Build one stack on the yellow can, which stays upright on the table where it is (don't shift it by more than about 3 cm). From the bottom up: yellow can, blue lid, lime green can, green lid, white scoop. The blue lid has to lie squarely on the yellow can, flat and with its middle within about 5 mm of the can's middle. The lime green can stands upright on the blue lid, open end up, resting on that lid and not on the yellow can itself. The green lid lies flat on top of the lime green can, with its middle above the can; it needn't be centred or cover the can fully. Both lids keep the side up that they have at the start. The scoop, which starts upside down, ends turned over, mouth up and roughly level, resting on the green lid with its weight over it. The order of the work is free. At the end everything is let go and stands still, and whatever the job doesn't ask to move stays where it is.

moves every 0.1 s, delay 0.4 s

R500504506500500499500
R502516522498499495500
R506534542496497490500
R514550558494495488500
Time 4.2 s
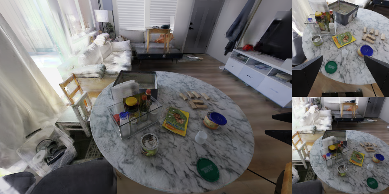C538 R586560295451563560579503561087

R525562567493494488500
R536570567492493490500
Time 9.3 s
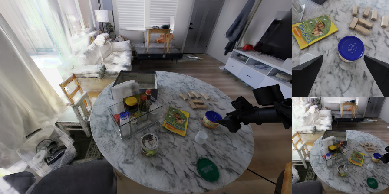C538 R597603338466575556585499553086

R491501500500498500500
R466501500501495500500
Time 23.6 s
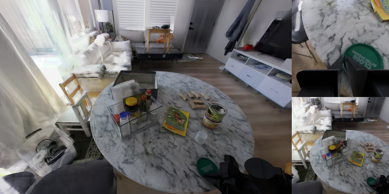C538 R560627282442571540557500582004

R516457540501511501497
R517460543501512501497
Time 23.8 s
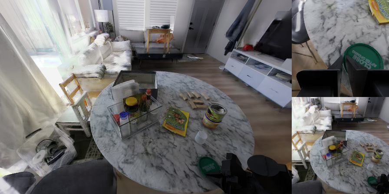C538 R560618283443571541558500581004

R517465542500511501497
R515467540500510501497
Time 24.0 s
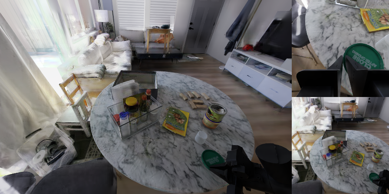C538 R562609288445571544563500578004

R511476529501508500497
R507484518501505500497
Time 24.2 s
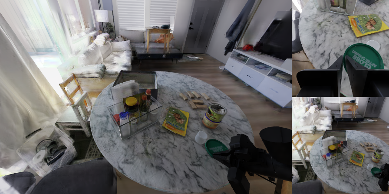C538 R566601297449570549569500572004

R502492507
R501495503
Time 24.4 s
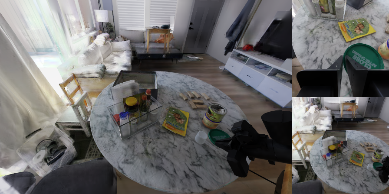C538 R570595305453571552574500567004

R499498500
R499498500
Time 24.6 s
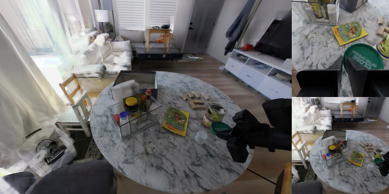C538 R571592309455571554576500564004

R499498501
hold
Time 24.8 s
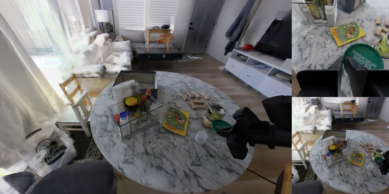C538 R571591310455571555577500564004

R499498500
hold
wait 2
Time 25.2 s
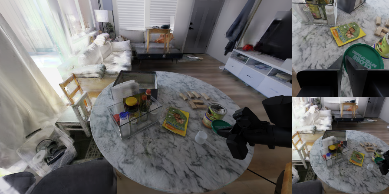C538 R571591310455570555577500564004

hold
R502500508500501500497
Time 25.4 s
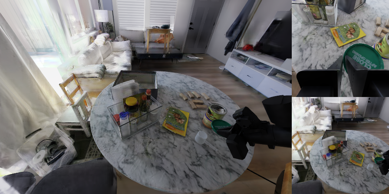C538 R571591310455570555577500564004

R508499531500506500497
R516499557499511500497
R525501574500515500497
R532504576500516500497
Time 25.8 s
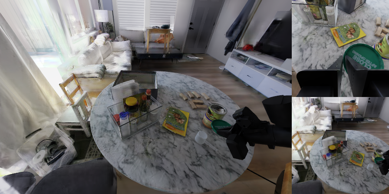C538 R571591310455570555577500564004

R533506566500514500497
R524505544500509500497
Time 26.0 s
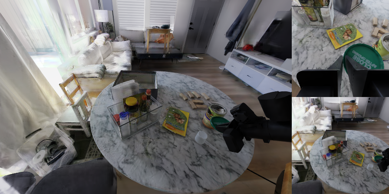C538 R574591321459571558582500558004

R510503518500504500497
R501500503
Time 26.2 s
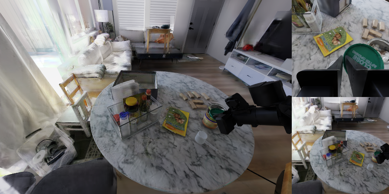C538 R580592336466571562588500548004

hold
hold
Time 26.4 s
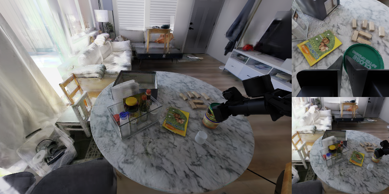C538 R586593347471571564591500541004

hold
hold
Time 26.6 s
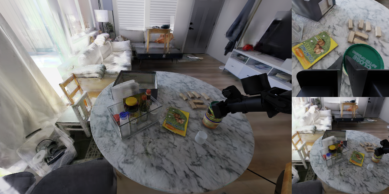C538 R586594348471571564591500541004

hold
R500501500
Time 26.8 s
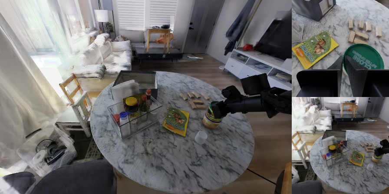C538 R586594347471571564591500541004

R500504500
R500505500
R499505500
R499505500
R500506500
R500505500
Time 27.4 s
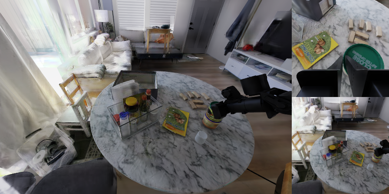C538 R586595347471571564591500541004

R500503500
R500503500
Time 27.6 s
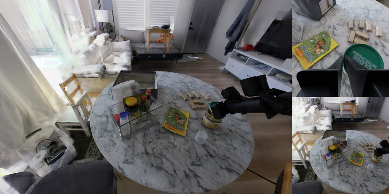C538 R586595348471571565591500541004

R500502500
hold
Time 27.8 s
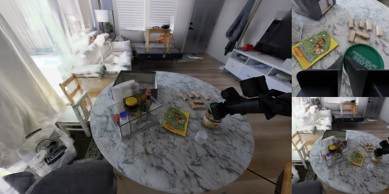C538 R586596348471571565591500541004

hold
hold
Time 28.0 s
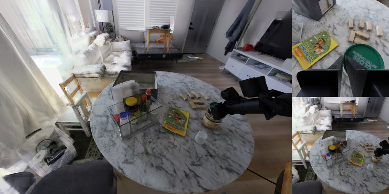C538 R586596348471570565591500541004

hold
R500500499500499500514
R500500499500499500507
R500493500500500500512
R500486500
R498481493507498504525
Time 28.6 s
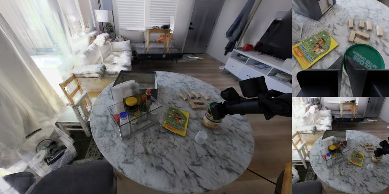C538 R586596348471571565591500541004

R497479487514496507515
R496480481518496509509
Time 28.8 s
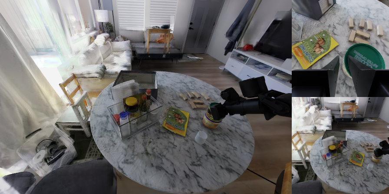C538 R586596348471571564591500541013

R494480477518495509500
R494481476517494509500
